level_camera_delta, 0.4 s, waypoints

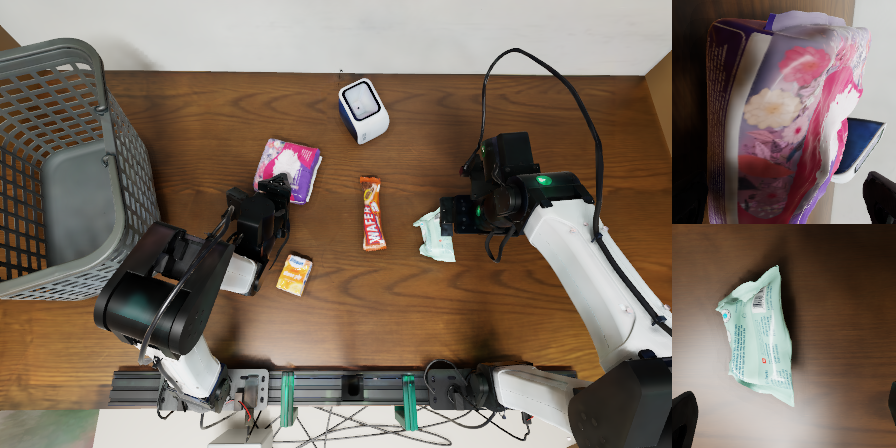R 257 652 237, -1 97 22, 100 0 2, 91. L -108 737 336, 18 46 87, 10 -89 45, 75. Camera 789, 1 94 33, 100 -1 0

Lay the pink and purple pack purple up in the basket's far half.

R500500500500500500501 L499503494500500500501
